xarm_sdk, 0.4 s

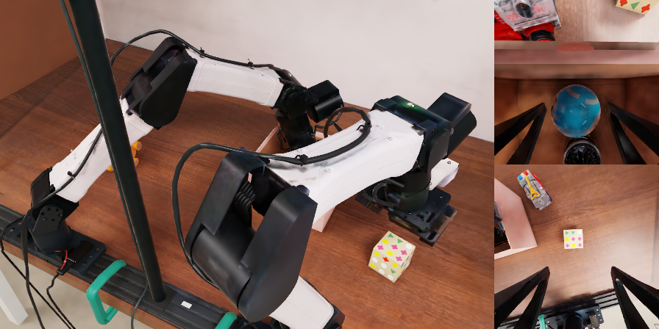R 215 -330 178, 35 -10 -93, -29 -96 0, 84. L 372 -142 33, -3 -42 -91, -100 0 3, 85. Camera -318 -332 717, 66 35 -66, 46 -89 0
right.set_servo_cartesian([214.6, -330.3, 178.3, 180.0, -21.2, -16.7])
right.set_gripper_position(722)
left.set_servo_cartesian([372.1, -142.5, 33.2, 178.3, -24.7, -89.5])
left.set_gripper_position(723)

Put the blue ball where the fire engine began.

right.set_servo_cartesian([214.6, -330.3, 178.0, 180.0, -21.0, -16.7])
right.set_gripper_position(723)
left.set_gripper_position(381)
